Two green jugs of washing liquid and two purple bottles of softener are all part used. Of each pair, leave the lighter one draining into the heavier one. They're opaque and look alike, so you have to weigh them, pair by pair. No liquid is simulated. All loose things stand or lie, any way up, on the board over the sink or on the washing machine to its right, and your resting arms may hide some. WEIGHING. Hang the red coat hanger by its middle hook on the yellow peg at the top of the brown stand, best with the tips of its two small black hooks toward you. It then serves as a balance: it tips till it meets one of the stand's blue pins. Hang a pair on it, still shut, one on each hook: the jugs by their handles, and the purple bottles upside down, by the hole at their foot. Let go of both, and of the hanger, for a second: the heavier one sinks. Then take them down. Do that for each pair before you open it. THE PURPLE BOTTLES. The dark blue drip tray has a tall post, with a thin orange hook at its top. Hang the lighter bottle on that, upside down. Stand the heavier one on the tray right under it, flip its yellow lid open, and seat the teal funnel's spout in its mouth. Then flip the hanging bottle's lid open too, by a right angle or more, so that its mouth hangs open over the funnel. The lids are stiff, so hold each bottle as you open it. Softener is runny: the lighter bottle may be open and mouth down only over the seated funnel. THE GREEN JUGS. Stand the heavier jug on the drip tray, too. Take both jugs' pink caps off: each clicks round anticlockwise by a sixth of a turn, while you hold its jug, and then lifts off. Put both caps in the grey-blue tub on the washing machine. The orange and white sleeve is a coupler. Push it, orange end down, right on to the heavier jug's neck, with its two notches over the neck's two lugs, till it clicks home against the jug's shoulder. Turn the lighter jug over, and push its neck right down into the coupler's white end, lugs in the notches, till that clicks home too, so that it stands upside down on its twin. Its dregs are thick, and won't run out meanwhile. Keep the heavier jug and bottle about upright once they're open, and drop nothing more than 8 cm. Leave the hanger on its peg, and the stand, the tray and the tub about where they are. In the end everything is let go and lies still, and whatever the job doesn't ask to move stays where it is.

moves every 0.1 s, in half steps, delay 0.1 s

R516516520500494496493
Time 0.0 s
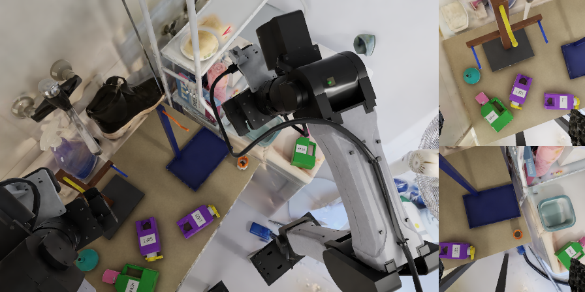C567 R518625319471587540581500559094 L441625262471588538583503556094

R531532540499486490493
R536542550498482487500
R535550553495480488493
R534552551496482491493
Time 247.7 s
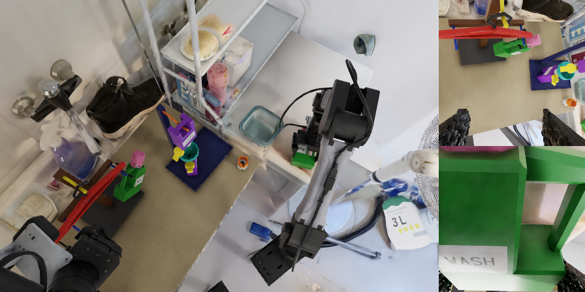C567 R580739333492593465597499476076 L450624252473578557566472570056

R494502483496500503460 L488482475499488513500
R498474487497498501460 L487484477499490513500
R501444489500496500490 L487482477499490513500
R500444491 L490484481499492513500
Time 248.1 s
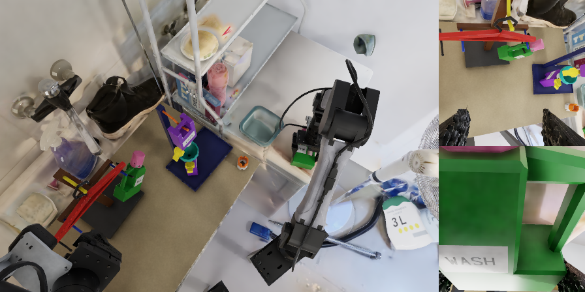C567 R580739332492593464597500476077 L450623250469576557564473572056

R490420492502490496490 L491486484499492511500
R480396496506482494490 L490486485499494511500
R475384495507478492490 L488486484499492511500
R463382493507474492490 L488486484499494511500
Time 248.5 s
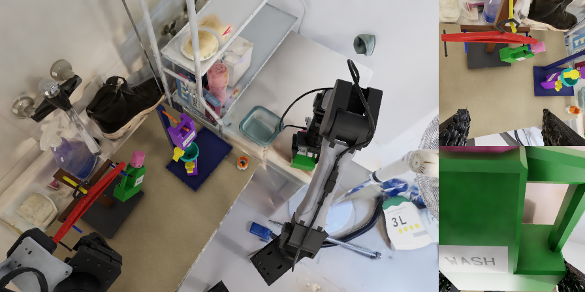C567 R577732330493593465598500481077 L450622249467576556563473573056

R454392484504472489490 L491486488499494511500
R448396469500472488490 L491488488499496511500
R464418473499480490490 L491488491499496511500
R464422473501480489490 L491488491497496510500
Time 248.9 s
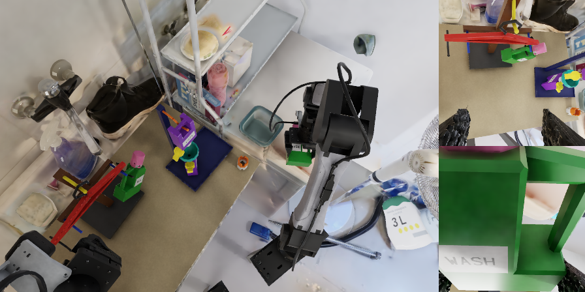C567 R570722328499594467600498492077 L450622248466575556562473574056

R461424472503480486490 L490490492498496508500
R450416463502478483490 L491490495498498508500
R439414466507476483490 L492490498501500507500
R437418461507478483490 L494490499
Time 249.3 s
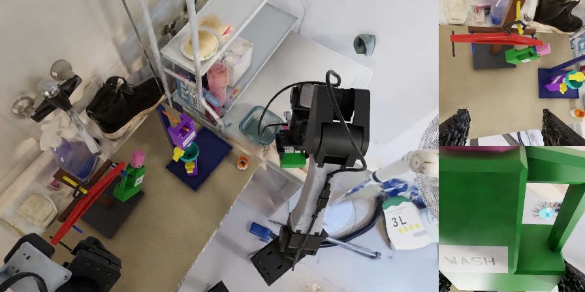C567 R562714324506594468600495504077 L449621247464575555562476575056

R441424454507482483490 L495492502
R442432448508484482490 L498492504
R442438448510484482490 L498494504
R443442446512484482490 L498494504
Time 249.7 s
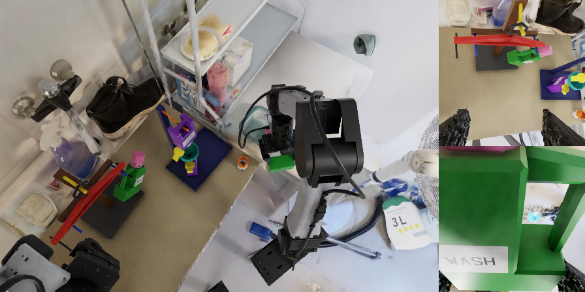C567 R548706317516595473597489520077 L449621247462575554562477575056

R443450446515484485490 L498496504
R445458442517482486490 L498496504
R445464442517482489490 L498496504
R466470463515490490490 L500498504
